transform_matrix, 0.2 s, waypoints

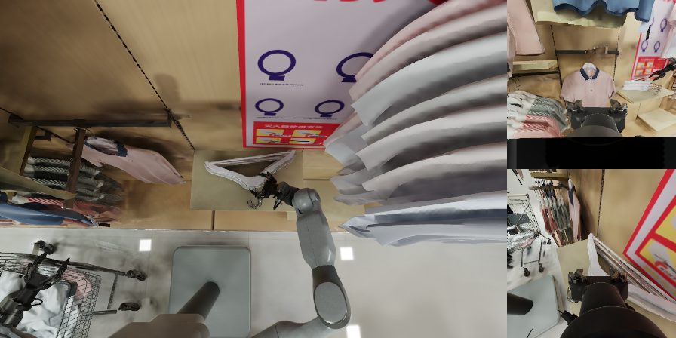R 608 -295 140, 35 65 -68, 89 -45 4, 82. L 296 466 248, 90 -33 -28, -35 -94 1, 89. Camera 374 -290 1250, 26 0 -97, 0 -100 0
right matrix: 0.281 0.892 0.355 0.608 0.616 -0.451 0.646 -0.295 0.736 0.037 -0.676 0.140; gripper: 0.082
left matrix: 0.269 -0.346 0.899 0.296 -0.091 -0.938 -0.334 0.466 0.959 0.008 -0.283 0.248; gripper: 0.089

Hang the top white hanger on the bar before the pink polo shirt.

right matrix: 0.193 0.949 0.250 0.613 0.652 -0.315 0.690 -0.291 0.733 0.030 -0.680 0.127; gripper: 0.075
